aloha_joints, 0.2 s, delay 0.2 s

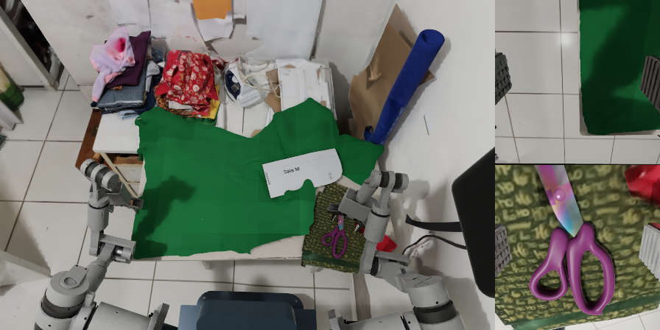R joints -67 98 118 -120 6 145 20, 366 -331 47, -8 4 -100, -43 -90 0, 81. L joints 44 91 -98 -108 -22 149 -28, 375 442 98, 0 1 -100, 0 -100 -1, 81. Camera -44 -7 1256, 47 2 -88, 3 -100 -1
[0.766, 1.590, -1.716, -1.881, -0.389, 2.597, -0.490, 1.00, -1.176, 1.705, 2.054, -2.091, 0.100, 2.529, 0.357, 1.00]

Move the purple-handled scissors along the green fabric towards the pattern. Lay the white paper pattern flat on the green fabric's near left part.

[0.756, 1.595, -1.706, -1.871, -0.392, 2.592, -0.503, 1.00, -1.176, 1.702, 2.055, -2.090, 0.100, 2.526, 0.360, 1.00]
